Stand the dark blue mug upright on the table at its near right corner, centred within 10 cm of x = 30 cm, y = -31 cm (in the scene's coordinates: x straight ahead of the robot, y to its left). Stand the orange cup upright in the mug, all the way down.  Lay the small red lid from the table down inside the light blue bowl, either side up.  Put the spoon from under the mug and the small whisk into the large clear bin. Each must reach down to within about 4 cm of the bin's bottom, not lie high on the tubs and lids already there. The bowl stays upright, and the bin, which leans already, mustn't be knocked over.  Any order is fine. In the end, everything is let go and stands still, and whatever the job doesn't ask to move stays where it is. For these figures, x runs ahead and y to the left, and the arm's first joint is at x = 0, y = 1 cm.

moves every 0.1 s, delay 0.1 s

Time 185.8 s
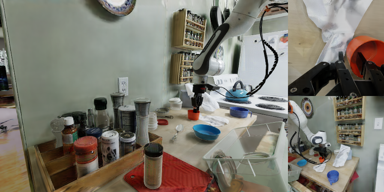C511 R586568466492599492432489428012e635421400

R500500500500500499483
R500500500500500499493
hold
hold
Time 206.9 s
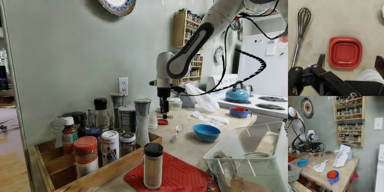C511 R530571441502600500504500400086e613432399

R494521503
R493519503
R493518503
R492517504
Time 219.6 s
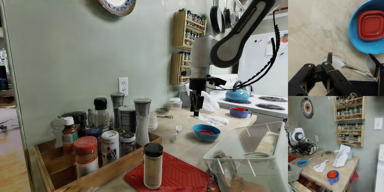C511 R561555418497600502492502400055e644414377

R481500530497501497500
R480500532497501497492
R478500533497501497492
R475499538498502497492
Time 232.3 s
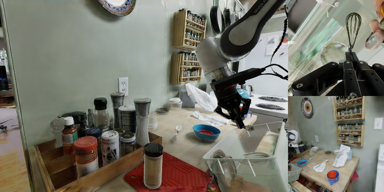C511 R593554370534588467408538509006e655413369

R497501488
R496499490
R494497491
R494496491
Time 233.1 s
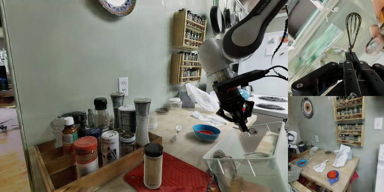C511 R592554367532588466408538510006e655413368

R499498501
hold
hold
hold
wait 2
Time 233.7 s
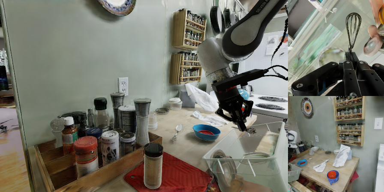C511 R592554368532588466408537510006e655413368

hold
hold
hold
hold
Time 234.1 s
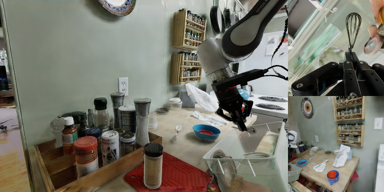C511 R592554368532588466408537510006e655413368

hold
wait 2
R504511496
R508523491
R512537487
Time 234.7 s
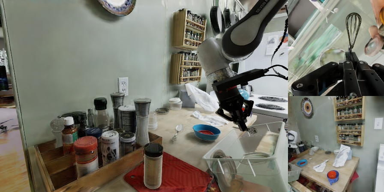C511 R593554367533588465408538509006e654413368

R515548485
R515550485
R514548485
R512543487
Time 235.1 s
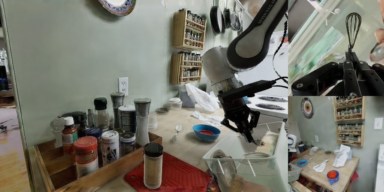C511 R597565362532588465408538509006e648413370

R510538489
R508532491
R507527493
R506524494
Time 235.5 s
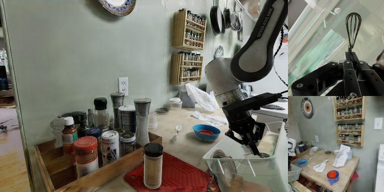C511 R600573359533587464408538509006e640415372

R505521496
R505519496
R505518497
R505518497
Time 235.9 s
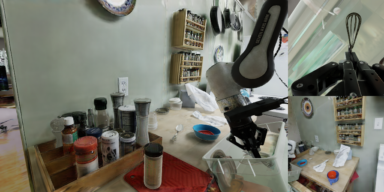C511 R601577358533587464408538509006e635416373

R506518497
R505516498
R504513499502499501519
R503511500502499501519
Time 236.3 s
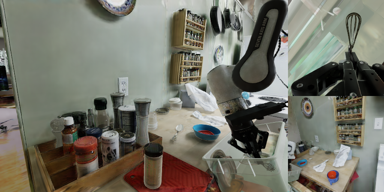C511 R601579357533587464408538509011e633417373

R503509501502499501518
R502508501502499501509
R502508501
R503507500
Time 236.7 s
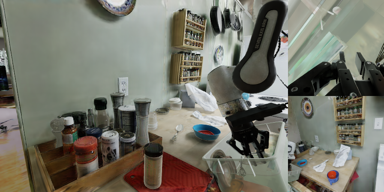C511 R601580357532588465408538509025e631417373

R503505500
R502503501
hold
R499500502
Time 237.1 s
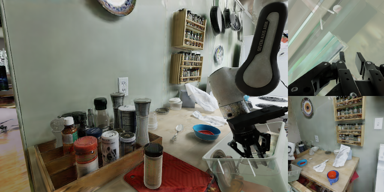C511 R602581357533588466408538509025e630418373

R499499502
hold
hold
hold
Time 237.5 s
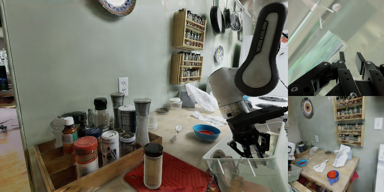C511 R602581357532588465408537509025e631417373

hold
R494484505
R489469511
R482449519
R478433525
R476423531503503501500
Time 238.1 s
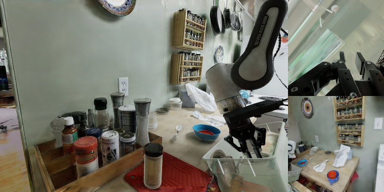C511 R597573360532588464407537507025e639415372

R476420534506504502500
R476436536509506503500
R475453536511507504500
R475468536512508503500
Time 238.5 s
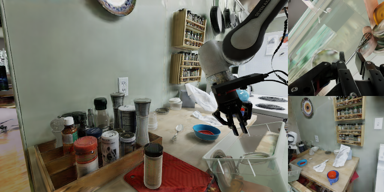C511 R587554369525591468406530512025e654413368

R484481527509507501500
R481490528508507500500
R476497531509507501500
R468501536510507502500
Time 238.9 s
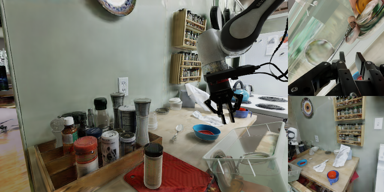C511 R579549377518595474405524521025e657413367

R473503530508506501500
R471505530508506501500
R467507532508507501500
R463507536510507502500
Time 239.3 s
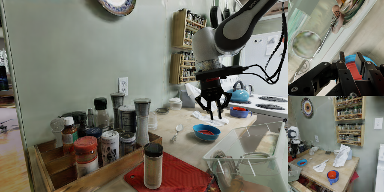C511 R571549385513597480405518527025e652413369

R469506529508506501500
R468507529508506501500
R466507530508507502500
R462507534509507503500
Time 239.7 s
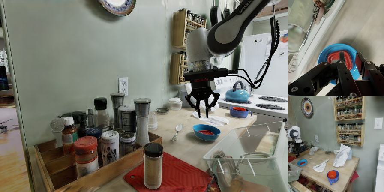C511 R563550392509599486406513532025e647414372

R469506528507506502500
R468510528508506502500
R467514528508507503500
R466516529509507503500
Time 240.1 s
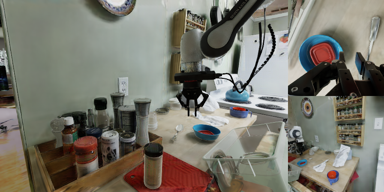C511 R554552400504600493407506537025e641415376

R469516525508507503500
R476519519505505502500
R482520514503504501500
R487520511502503500500
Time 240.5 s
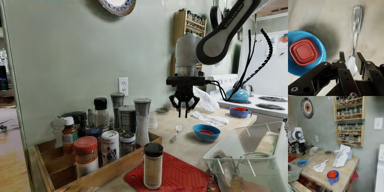C511 R547556405500600498409501541025e635417379

R490518510502503500500
R491515509502502500500
R492512508
R493511508
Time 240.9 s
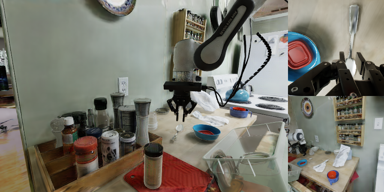C511 R546561407500600498409501542025e630418382

R493511508
R493511509
R494509508
R495506507
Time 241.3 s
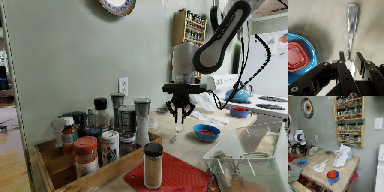C511 R545564407500600498409501542025e628419383

R495504507
R496502506
R496502506
R497502506
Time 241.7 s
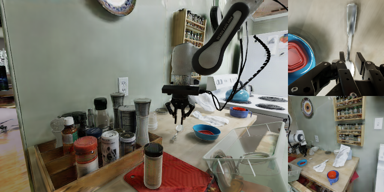C511 R544564408500600499409501542025e627420384

R497502505
R498501502
hold
R499500498
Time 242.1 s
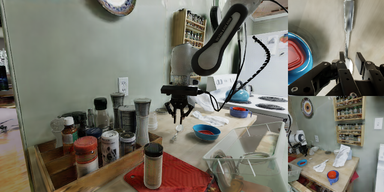C511 R544564409500600500410500543025e627420385

R500500498
hold
hold
hold
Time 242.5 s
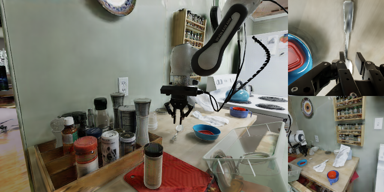C511 R543564409500600500410500543025e626421385

hold
R500509500
R500517499500498500500
R501522499
R501524499
R501521499500498499500
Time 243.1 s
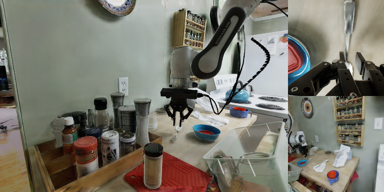C511 R543569408500600500409500542025e624422387

R501517500
R500513502
R499511502
R499510503501499500500
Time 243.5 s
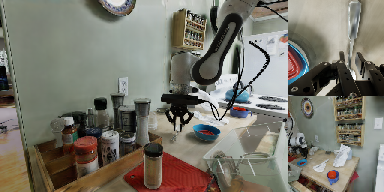C511 R544574407501600499409501540025e621424388

R499510503
R499508503
R499506503
R499503503
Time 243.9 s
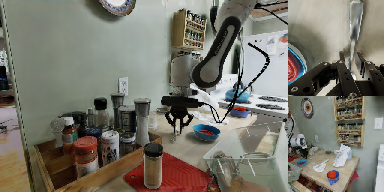C511 R544576407500600499408501540025e619425389

R499501503
R499501503
R499501503
R500501502
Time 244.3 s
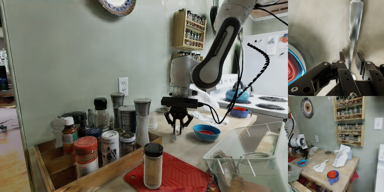C511 R543576408500600500408500540025e619425389

hold
hold
hold
hold
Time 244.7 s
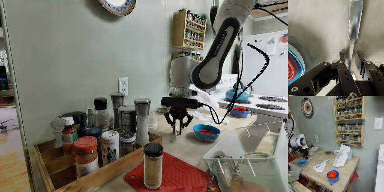C511 R543576408501600500408500540025e618425389

hold
hold
R500500500499500500476
R500500500499500500476
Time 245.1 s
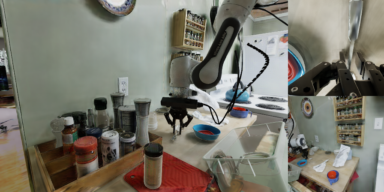C511 R543576408501600500408500540022e618425389

R500500500499500500478
R500500500499500500488
R500500500499500500493
R500500500499500500493
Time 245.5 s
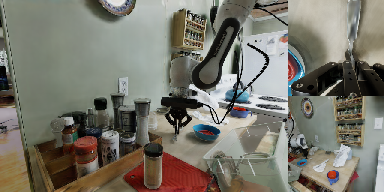C511 R543576409500600500408500540007e618425389

R500500500499500500493
hold
hold
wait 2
R501483498
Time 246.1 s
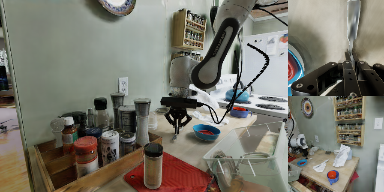C511 R543576409500600500408500540007e619425389

R501467499499499499493
R504445497496496496493
R509426496493494494493
R524422486490493492493
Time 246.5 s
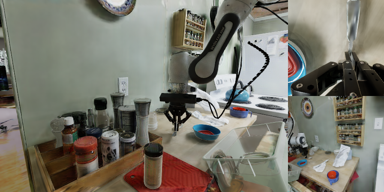C511 R542568407503600495407505537007e623422387

R538427477488492491493
R547448470490492491493
R550467468492493492493
R551481468493494493493
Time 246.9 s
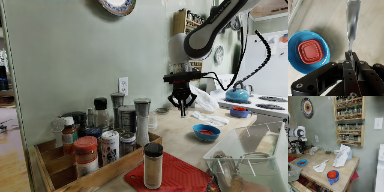C511 R552550399513598482406518528007e635417380

R542490477495497495493
R541491478496497496493
R543490476496497495493
R547489471495496495493
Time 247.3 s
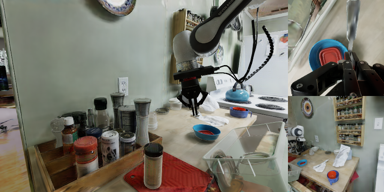C511 R561549393518596477406523523007e640415376

R538489477497497496493
R539488477497497496493
R542488475496497496493
R546488471495497495493
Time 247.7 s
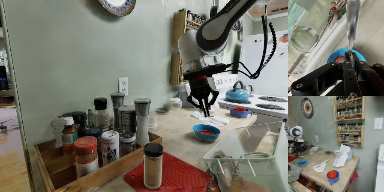C511 R571547385524593471406530517007e646414372

R538490477497498497493
R539494476497497497493
R541498474496496496493
R545501470494496495493
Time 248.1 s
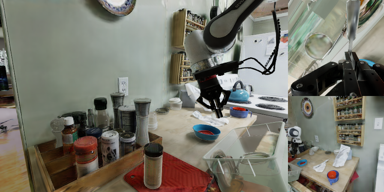C511 R581547378529590467407534512007e650413369

R536500477496497496493
R532510480499499497493
R530519480
R531528478
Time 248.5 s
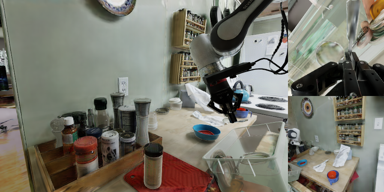C511 R589551371533587464408538509007e652413367

R524523484
R521528487
R518533488
R518540486
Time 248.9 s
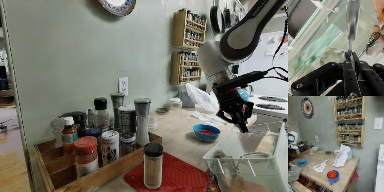C511 R594557367533588464408538509007e651413367

R516533488
R516534488
R514533489
R513533489
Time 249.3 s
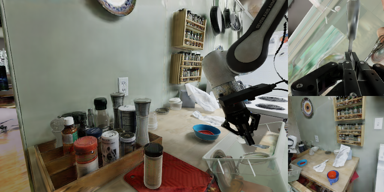C511 R598567363532588465408538509007e645414369

R513530490
R510521493
R509517494
R508515496
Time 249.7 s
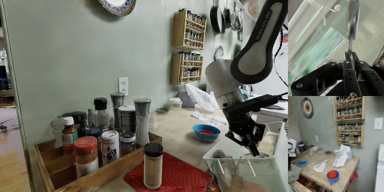C511 R600574360533587464408538509007e638415372

R508514496
R508513497
R508512497
R508512497
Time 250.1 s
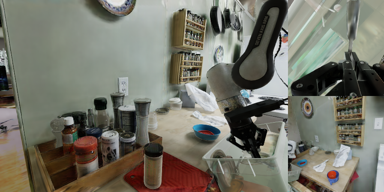C511 R601578359533587464408538509007e634416374

R508511497
R507511498
R506508499
R506505500
